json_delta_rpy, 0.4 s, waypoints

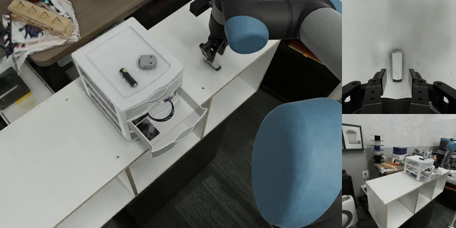R 652 -320 55, 5 1 -100, 2 -100 0, 32. Camera 316 141 785, 34 -30 -89, -65 -76 1

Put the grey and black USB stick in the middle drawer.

{"arm": {"position": {"x": -0.7, "y": 1.1, "z": -34.1}, "rotation": {"roll": 0.0, "pitch": 0.0, "yaw": 1.0}, "grip": 0.37}}
